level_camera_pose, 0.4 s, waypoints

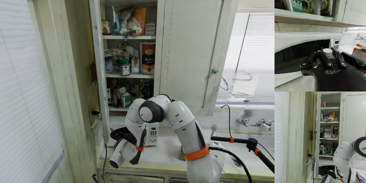R 0 772 1008, 42 3 91, 91 -2 -42, 40. Camera 978, 0 37 93, 100 0 0
R500693502542503591591498458040

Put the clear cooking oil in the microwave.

R499693502542500591591500458000
